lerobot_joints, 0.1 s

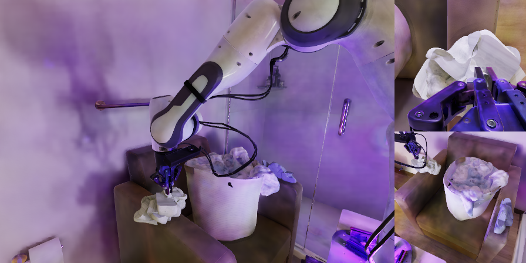R joints 17 31 -6 -108 0 139 14, 625 118 63, 0 -7 -100, 2 100 -7, 10. Camera 116 532 439, 65 -73 -23, -75 -66 1
{"j1.pos": 17.3, "j2.pos": 31.2, "j3.pos": -5.8, "j4.pos": -107.9, "j5.pos": -0.1, "j6.pos": 139.3, "j7.pos": 14.5, "grip.pos": 11}

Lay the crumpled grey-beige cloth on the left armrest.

{"j1.pos": 17.7, "j2.pos": 29.4, "j3.pos": -6.0, "j4.pos": -110.7, "j5.pos": -0.6, "j6.pos": 140.3, "j7.pos": 14.7, "grip.pos": 0}
